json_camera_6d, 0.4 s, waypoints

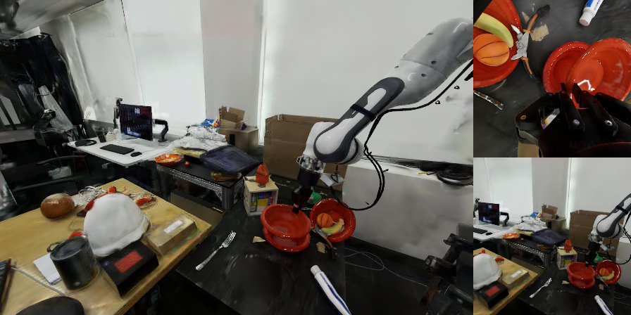R 239 205 683, -22 96 18, -72 -4 -69, 18. Camera 565, 1 -93 -36
{"arm": {"position": [0.239, 0.205, 0.683], "rotation": [0.655, 0.285, -0.700, -0.721, -0.040, -0.691], "gripper": 0.018}}

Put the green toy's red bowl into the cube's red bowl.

{"arm": {"position": [0.257, 0.228, 0.717], "rotation": [0.662, 0.279, -0.696, -0.715, -0.041, -0.697], "gripper": 0.000}}
